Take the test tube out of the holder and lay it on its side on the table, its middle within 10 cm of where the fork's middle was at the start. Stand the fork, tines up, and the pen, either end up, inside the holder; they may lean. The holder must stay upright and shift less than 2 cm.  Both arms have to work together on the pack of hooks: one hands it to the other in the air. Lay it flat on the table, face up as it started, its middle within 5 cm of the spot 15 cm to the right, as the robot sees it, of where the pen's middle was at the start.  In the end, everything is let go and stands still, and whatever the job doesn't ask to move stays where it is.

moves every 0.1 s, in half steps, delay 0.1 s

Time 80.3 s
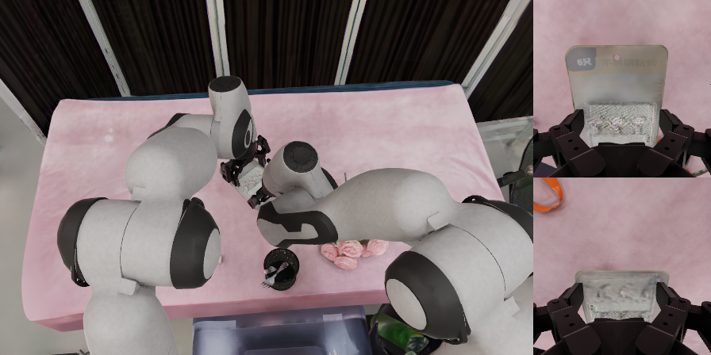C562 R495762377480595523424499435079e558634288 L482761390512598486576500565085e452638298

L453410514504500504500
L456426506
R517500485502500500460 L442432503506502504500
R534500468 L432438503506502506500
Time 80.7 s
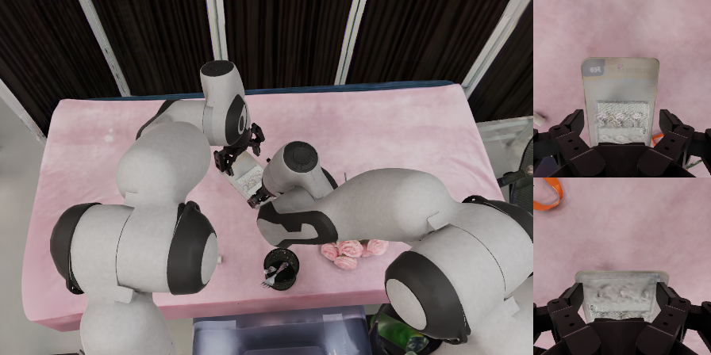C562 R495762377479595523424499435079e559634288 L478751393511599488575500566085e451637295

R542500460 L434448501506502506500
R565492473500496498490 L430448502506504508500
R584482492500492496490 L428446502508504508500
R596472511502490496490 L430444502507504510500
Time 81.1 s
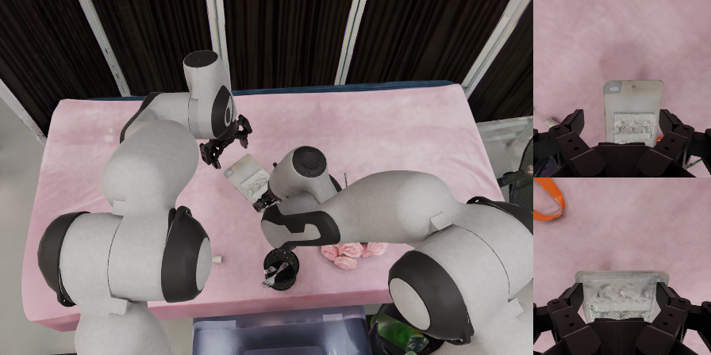C562 R499764375478595522425498434079e560634287 L470744395510599490575499567085e449635291

R603470521502490496490 L446456499506504508500
R601472521500490496490 L464470494502504508500
R597474521498488494490 L480484491502504506500
R570478508498490494490 L489492489500504506500
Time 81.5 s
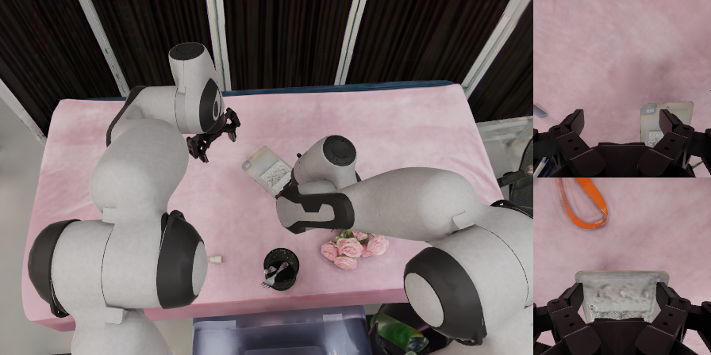C562 R513761381476594523429499430079e565633286 L463739396509599493575498567085e448633289

R566478511498490496490 L490494492500504506500
R563478515498490498490 L490494492500504506500
R575478524496488498490 L492494492
R561480519496492498490 L496492492
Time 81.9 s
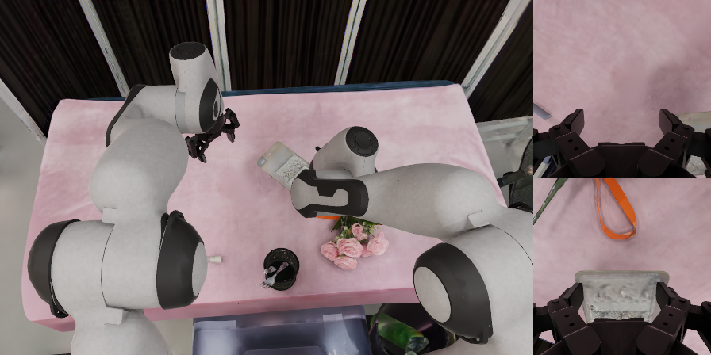C562 R524760385476595522432500426079e568632286 L462739396507599492575500566085e448633289

R565482523496492498490 L498494494
R565488525498490498490 L500496494
R573492528496488498490 L500500496
R559496523496490500490 L498502496
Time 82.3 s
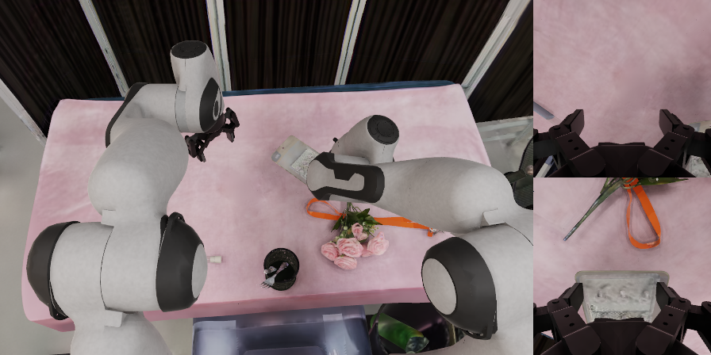C562 R535759390476595521436501423079e571632286 L462737395506600493576500565085e448633288

R563500527496490500490 L498504496
R564506533496490502490
R572512540496488502490
R556512533496492502490
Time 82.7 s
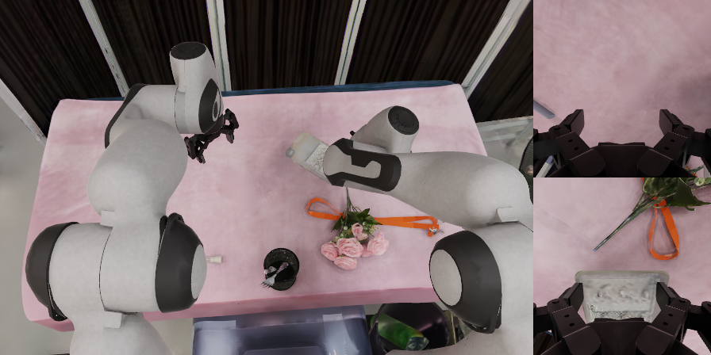C562 R545758394476595520440502420079e575633287 L462738395506600492576501565085e448633288

R560516535496492502490
R562518537494490502490
R572518540494488500490
R558514535496490500490
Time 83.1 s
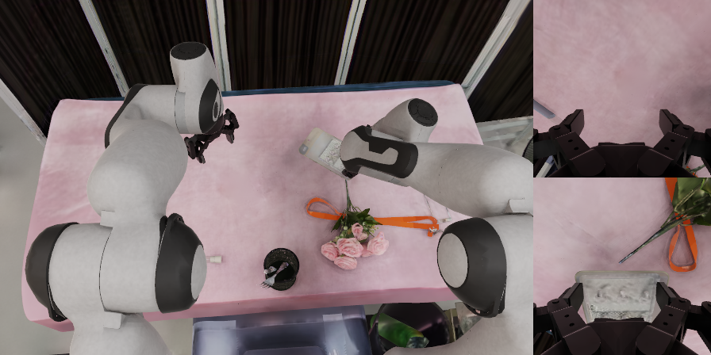C562 R555759399475595519443501418079e579635291 L462738395506600492576501565085e448632287

R562518537496490500490
R566522537496488500490
R574526540494486498490
R562522533494488498490
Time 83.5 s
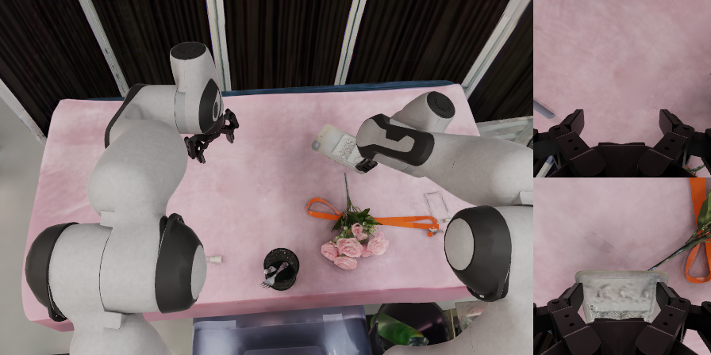C562 R565761404473595518447501415079e583638295 L462738395506600492576501565085e448632287

R566526535494488498490
R570530536494486496490
R580532540496486496490
R563526531496488496490
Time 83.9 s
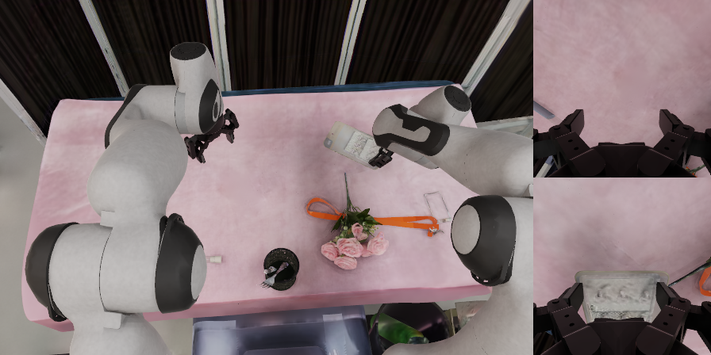C562 R575764409471594517451501413079e588642299 L462738395506600493576500565085e448632287

R551548525494490496490
R539568518494492496490
R525564511494492494490
R516578507494494494490
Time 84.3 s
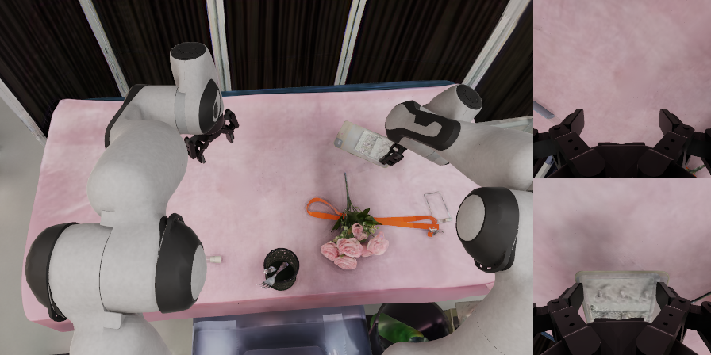C562 R582770413470594516453500412079e592647304 L462738395506600493576500565085e448632287

R512588507496494494490
R508568506498496494490
R504558502498496494490
R500546500498496492490
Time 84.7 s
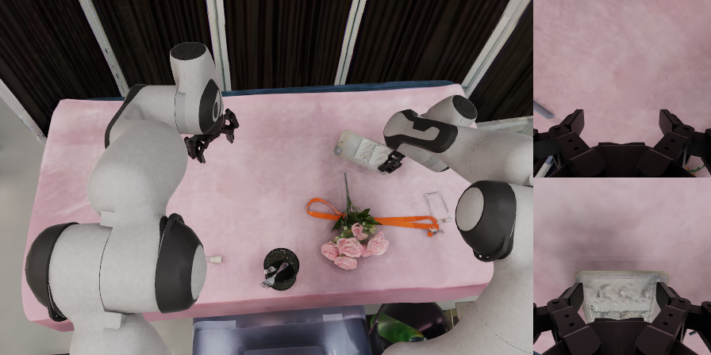C562 R583780413469594515454499411079e595653308 L462738395506600493576500565085e448632287

R487528485498496492490
R473516471498496492490
R462508454498496492490
R453504442496496492490
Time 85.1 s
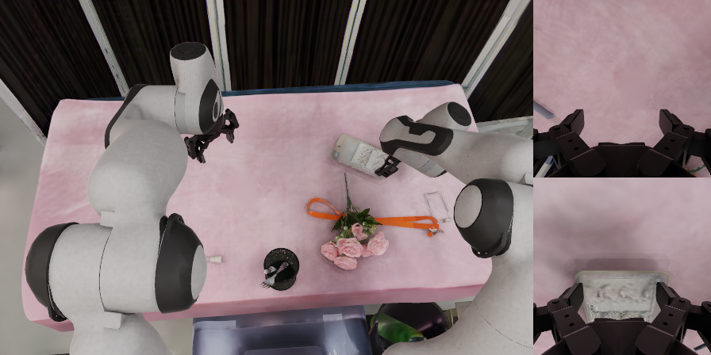C562 R581785412469594515454499411079e595655310 L462738395506600493576500565085e448632287

R453498434496498492490
R459488434496498492490
R467482438496500492490
R478478451496502494490
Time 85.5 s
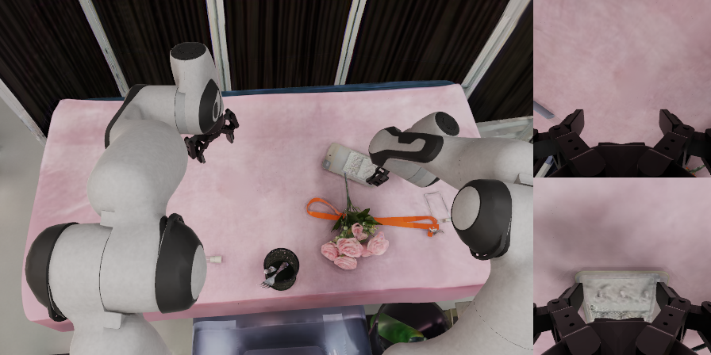C562 R575788406470594514457500410079e594653310 L462738395506600493576500565085e448632287

R482480457496504494490
R484482463498504496490
R484484463498504496490
R482484463498504496490
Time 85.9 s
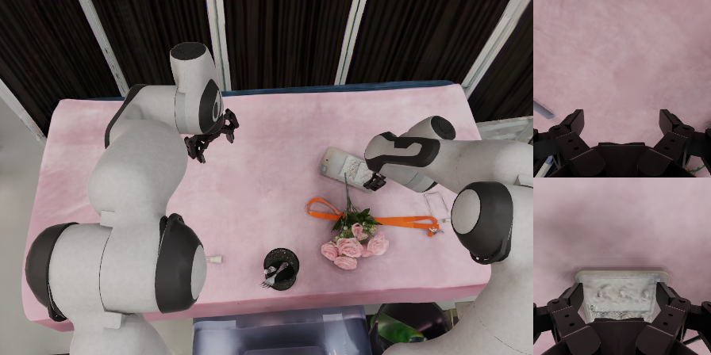C562 R572787403471595514457500410079e592651308 L462738395506600493576500565085e448632287

R482484463496504496490
R484484465496504496490
R486484467496504496490
R489484471498504496490
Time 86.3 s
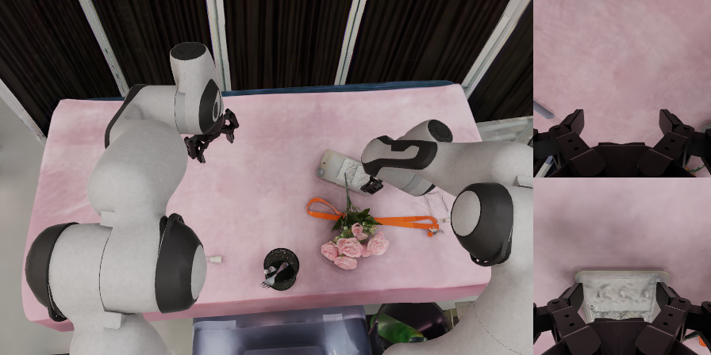C562 R570787400471595514457500410079e592650307 L462738395506600493576500565085e448632287

R491484476498506496490
R493484478498504496490
R495484480496504496490
R495484482496504496490
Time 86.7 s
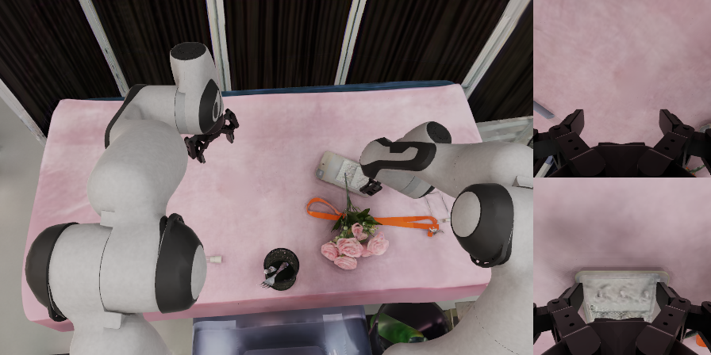C562 R569787399471595514457500410079e591649307 L462738395506600493576500565085e448632287

R495484482496504496490
R497484482
R499488486
R503494490
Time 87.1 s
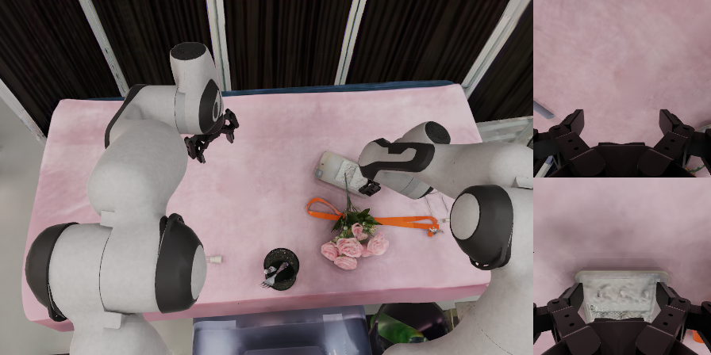C562 R568786398472595514456500410079e590648305 L462738395506600493576500565085e448632287

R504500494
R504504498
R504506502
R502506504
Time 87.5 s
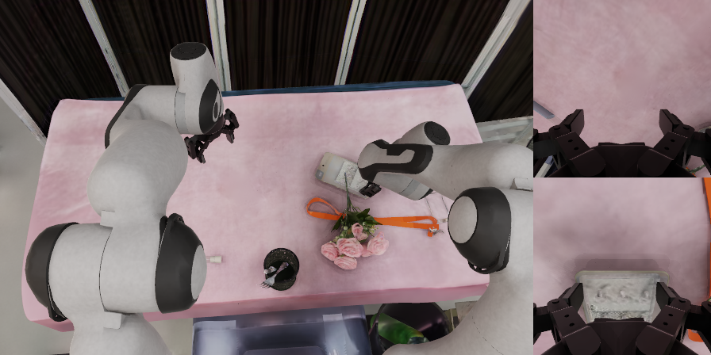C562 R569785397473595514455500411079e589646304 L462738395506600493576500565085e448632287

R500504504
R498504506
R498504506
R498504508
R498504508
R498504508
R498504506
R500504506
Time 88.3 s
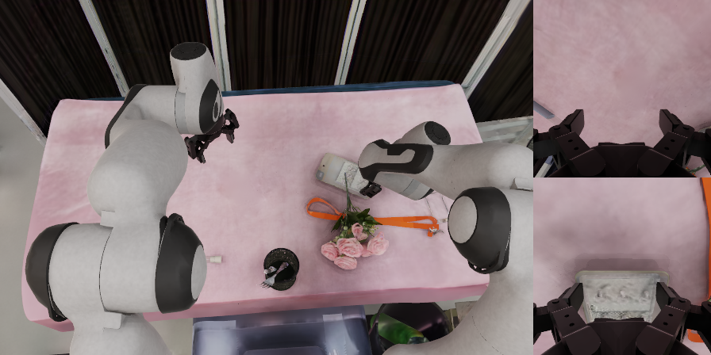C562 R569785396473595513455500411079e589646304 L462738395506600493576500565085e448632287

R500506504
R500506504
R500506502
hold
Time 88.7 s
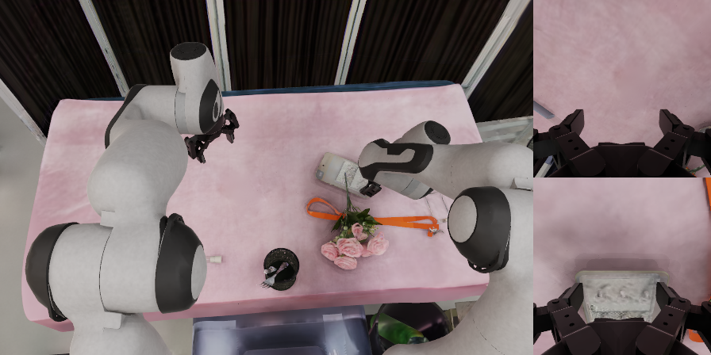C562 R569785397473595513455500411079e589647305 L462738395506600493576500565085e448632287

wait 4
R500502500
R500510500
R500510500
R500516500
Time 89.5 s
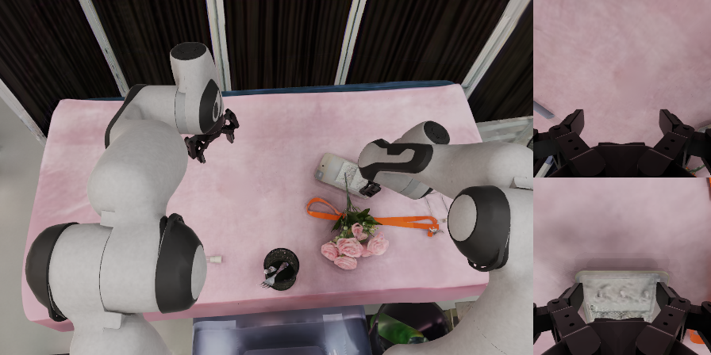C562 R569786397473595513456499410079e589647305 L462738395506600493576500565085e448632287

R502518500
R502516502
R504518504
R504520504
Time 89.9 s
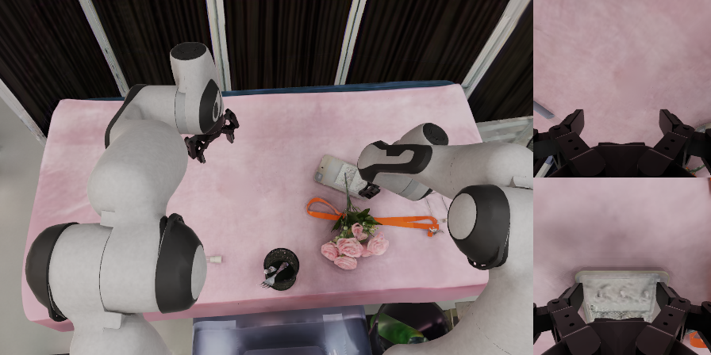C562 R568788396472595512456499410079e590648306 L462738395506600493576500565085e448632287

R504516504
R504518504
R504524502
R504524502
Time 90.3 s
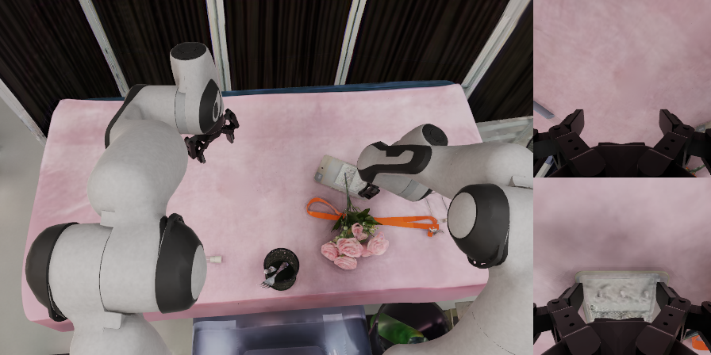C562 R569788397472595513456499410079e590649306 L462738395506600493576500565085e448632287

R500500500
hold
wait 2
R500500500500500500514
R500500500500500500506
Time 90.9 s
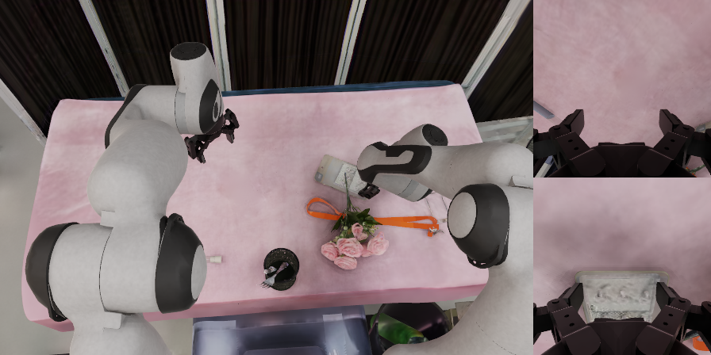C562 R569788397473595513456499410079e590649307 L462738395506600493576500565085e448632287

R500500500500500500506
R500500500500500500505
hold
hold
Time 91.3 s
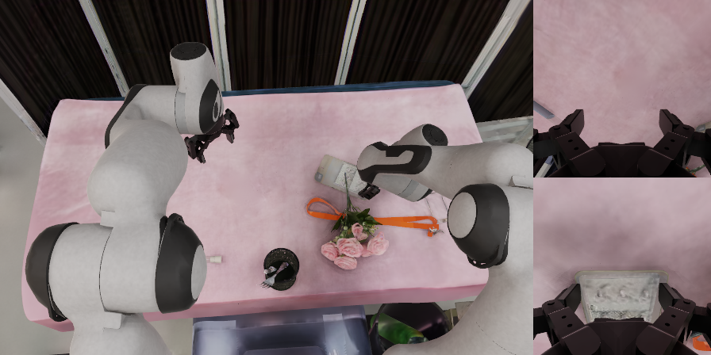C562 R569788397473595513456499410085e590649306 L462738395506600493576500565085e448632287

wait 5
R508472496
R516442493
R519400489
R519364483
R515336481
R509322476
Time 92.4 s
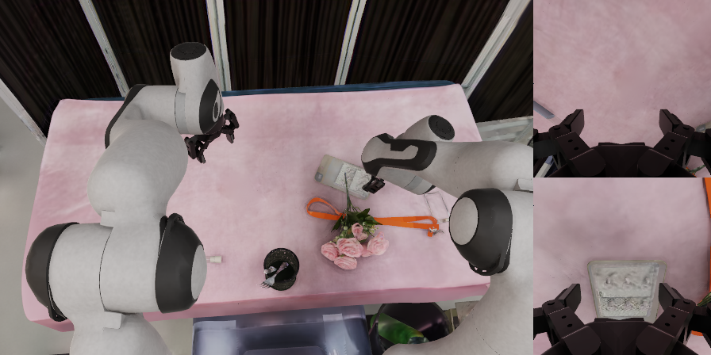C562 R571779399473595513456500410085e588644302 L462738395506600493576501565085e448632287

R503366472
R502420470
R500470470
R500502470
